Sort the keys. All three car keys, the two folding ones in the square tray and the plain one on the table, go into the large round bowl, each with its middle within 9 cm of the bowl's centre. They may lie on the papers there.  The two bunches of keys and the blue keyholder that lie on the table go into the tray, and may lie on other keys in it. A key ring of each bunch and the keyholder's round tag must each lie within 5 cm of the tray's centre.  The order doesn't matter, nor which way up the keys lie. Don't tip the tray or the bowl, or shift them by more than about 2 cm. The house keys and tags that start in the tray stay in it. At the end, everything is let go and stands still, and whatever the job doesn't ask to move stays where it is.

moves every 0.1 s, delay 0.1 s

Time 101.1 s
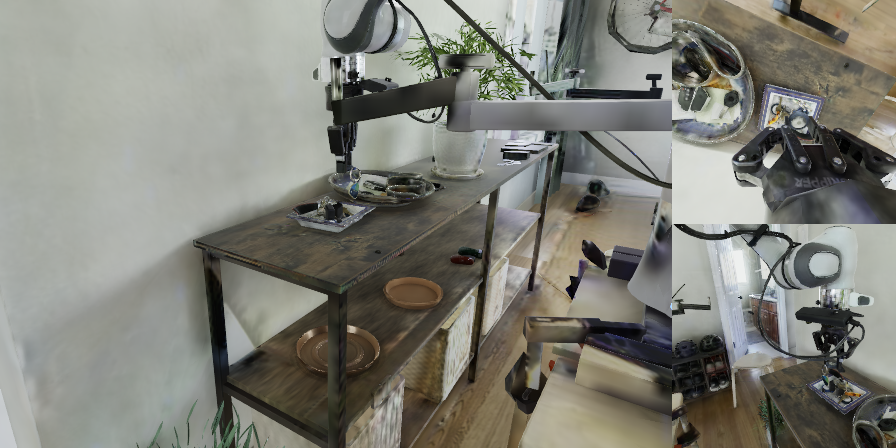C519 R505551488502600499471500404037e585427424

R485531509501495502490
R486529509501496502490
R487526510501497503490
R487523510501497503490
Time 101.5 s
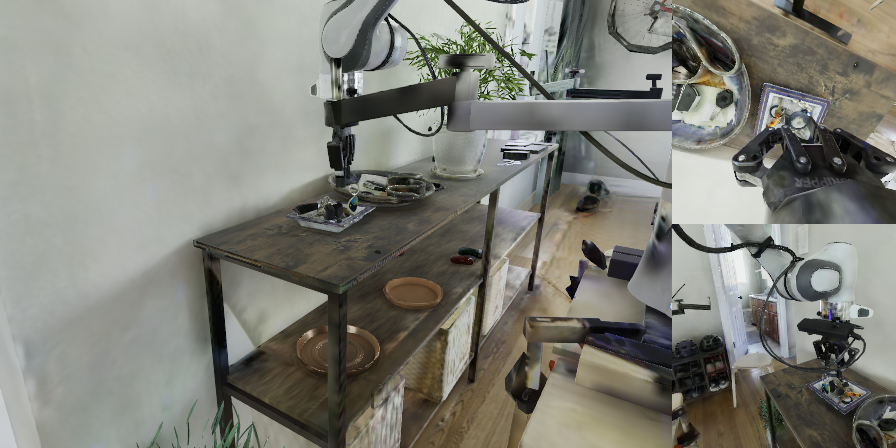C519 R504559489503600499473500404037e581430426

R488520510501497503490
R488517509500497502490
R488516509500497502490
R488516509501497503490
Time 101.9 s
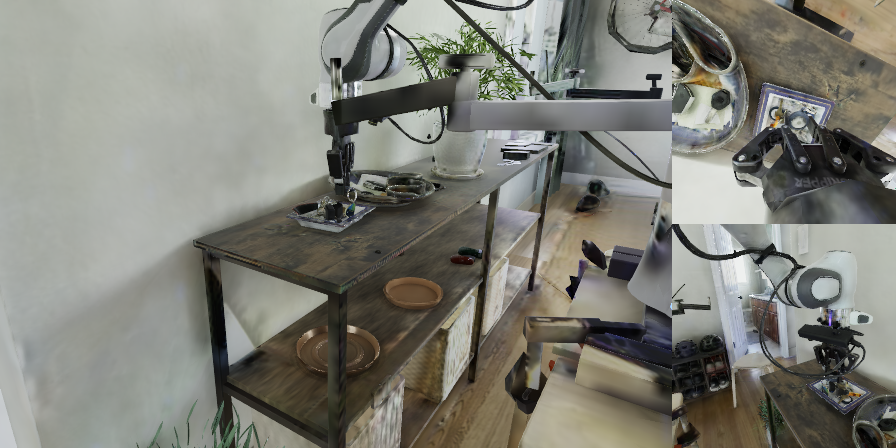C519 R504562489503600499473500404037e580431427

R488517509501497503490
R488517509501497503490
R489514508500497503490
R489511508500497503490
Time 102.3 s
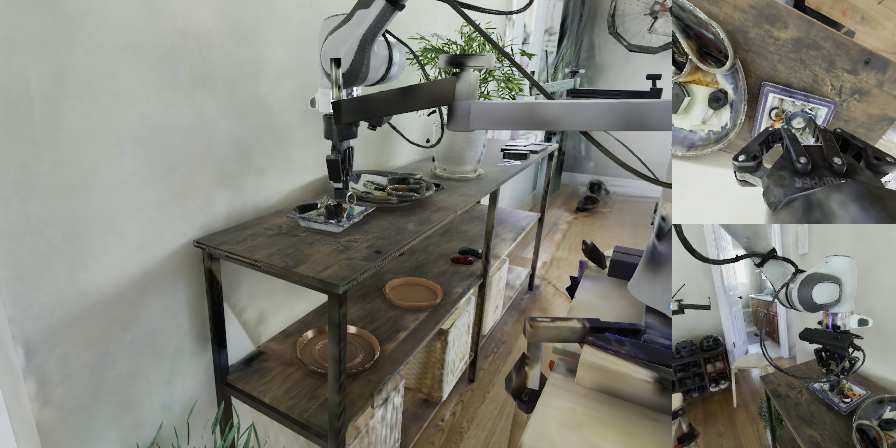C519 R504565489502600500473500404037e579432428

R489509509500497503490
R488508509500497503490
R488508508500497503490
R490508507500498502490
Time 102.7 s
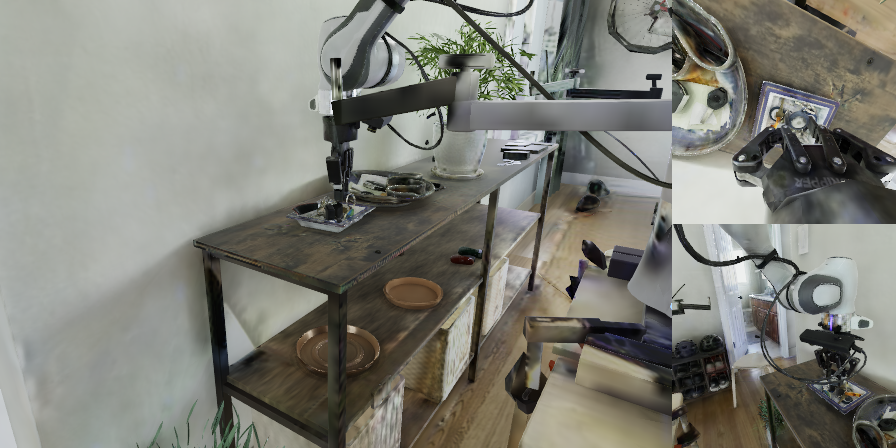C519 R503565490502600500474500403037e578433429

R493507504
R496504502
R498501501500500500514
R500498500500500500508
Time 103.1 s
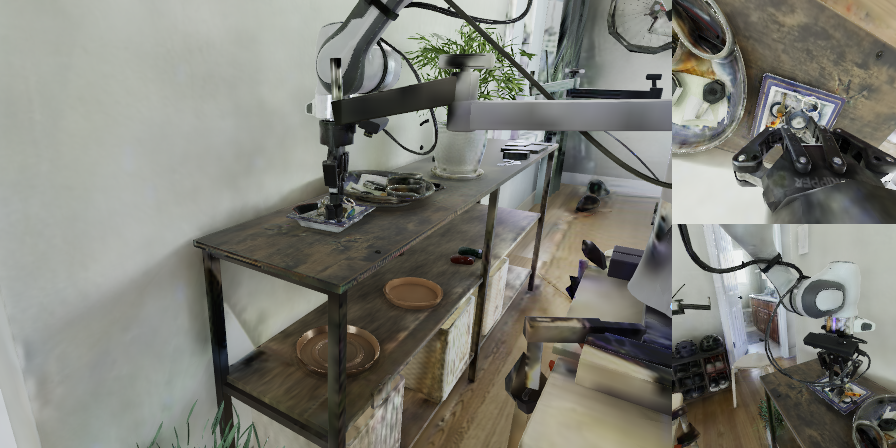C519 R501568491500600500476500403037e577435430

R501497499500500500508
R502498499
R503498498
R503498498
R503498498
R503498498
R503498498
R503498499
R503498498
R503498498
R502498498
R502499498
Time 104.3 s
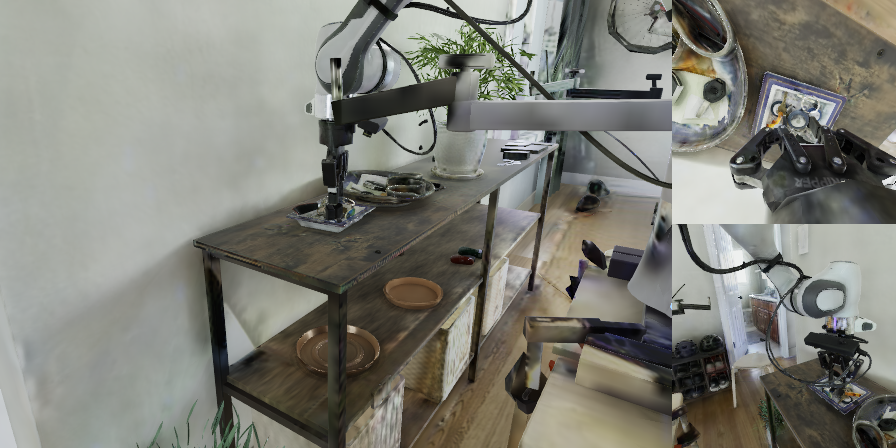C519 R501568492500600500476500403045e576435430

R501499498
hold
hold
hold
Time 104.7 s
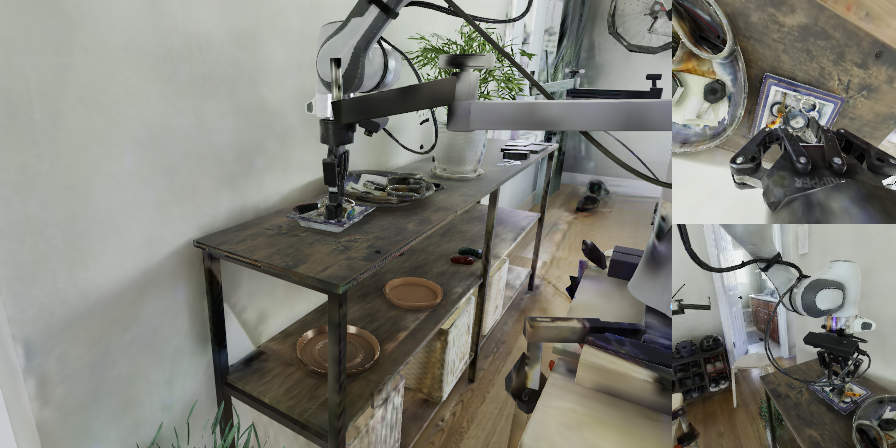C519 R501567491500600500476500403045e577435429

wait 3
R500489501
R500477501
R500457501
R500442501
R499432501
R499428501
